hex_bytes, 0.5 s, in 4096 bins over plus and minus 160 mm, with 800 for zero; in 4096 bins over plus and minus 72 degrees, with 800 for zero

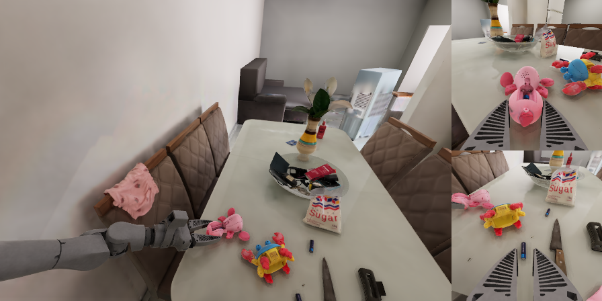R 235 615 177, 2 62 78, 100 0 -3, 31. L -41 653 451, 81 43 38, 43 0 -90, 65. Base. Camera 691, 0 52 85, 100 -1 0

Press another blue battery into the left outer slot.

8487EF85880281E800BAC800800800800800800C81800800800
